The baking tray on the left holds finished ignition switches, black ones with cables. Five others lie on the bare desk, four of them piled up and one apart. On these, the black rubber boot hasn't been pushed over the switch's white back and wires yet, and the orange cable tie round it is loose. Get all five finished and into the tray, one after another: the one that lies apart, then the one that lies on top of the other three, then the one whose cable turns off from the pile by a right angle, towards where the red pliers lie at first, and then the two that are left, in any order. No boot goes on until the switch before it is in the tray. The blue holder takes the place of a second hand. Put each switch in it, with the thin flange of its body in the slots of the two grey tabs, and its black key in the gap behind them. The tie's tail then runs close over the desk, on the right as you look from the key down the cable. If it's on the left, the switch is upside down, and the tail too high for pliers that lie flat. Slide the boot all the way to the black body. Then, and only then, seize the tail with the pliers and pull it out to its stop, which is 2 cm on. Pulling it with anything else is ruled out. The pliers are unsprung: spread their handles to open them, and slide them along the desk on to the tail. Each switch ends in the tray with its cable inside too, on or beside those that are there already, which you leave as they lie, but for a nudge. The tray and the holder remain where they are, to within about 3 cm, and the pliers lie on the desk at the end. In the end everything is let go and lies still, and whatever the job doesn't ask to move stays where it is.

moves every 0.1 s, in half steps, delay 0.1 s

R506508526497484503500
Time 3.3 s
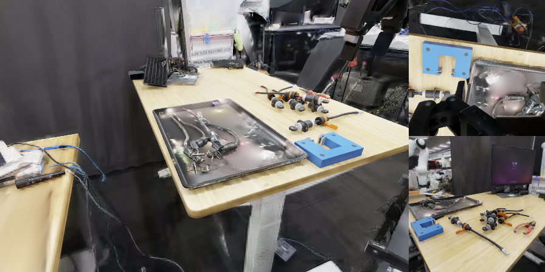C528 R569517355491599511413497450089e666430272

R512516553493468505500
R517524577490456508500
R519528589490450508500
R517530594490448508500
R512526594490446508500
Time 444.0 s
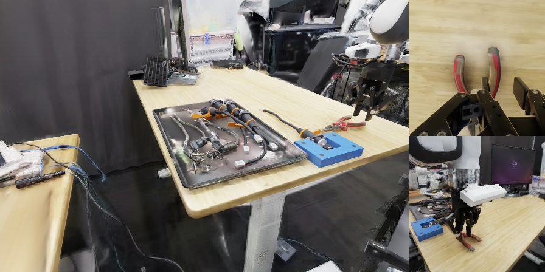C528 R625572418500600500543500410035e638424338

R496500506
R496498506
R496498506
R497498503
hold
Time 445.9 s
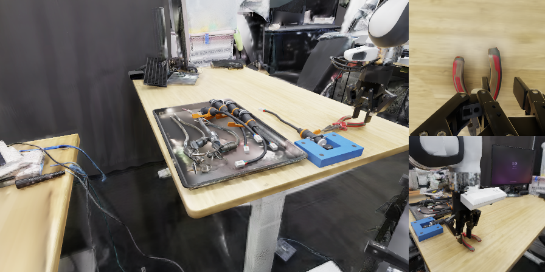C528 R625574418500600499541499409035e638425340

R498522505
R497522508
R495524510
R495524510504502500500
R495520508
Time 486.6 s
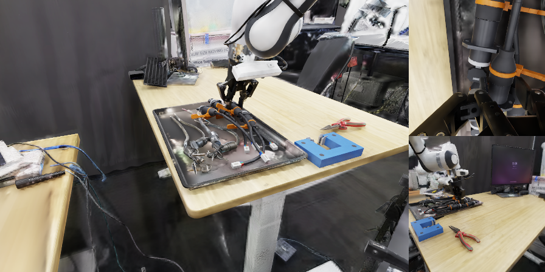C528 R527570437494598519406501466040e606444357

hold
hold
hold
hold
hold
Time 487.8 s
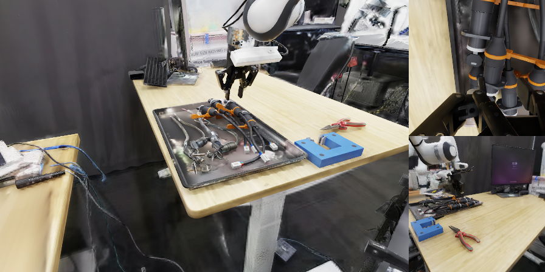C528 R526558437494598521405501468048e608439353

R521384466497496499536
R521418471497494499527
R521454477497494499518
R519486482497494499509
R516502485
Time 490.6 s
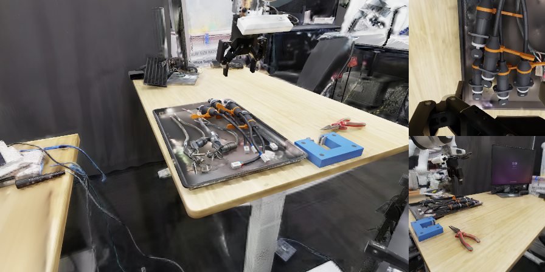C528 R529541432495598519406502466088e613431344

hold
hold
hold
hold
hold
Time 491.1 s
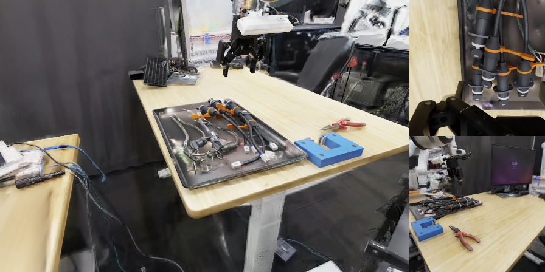C528 R529542432495598519406502466088e613431344

hold
hold
hold
hold
hold
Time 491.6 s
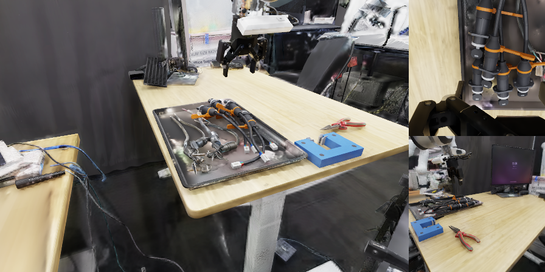C528 R529542432495598519406502466088e613431344

done
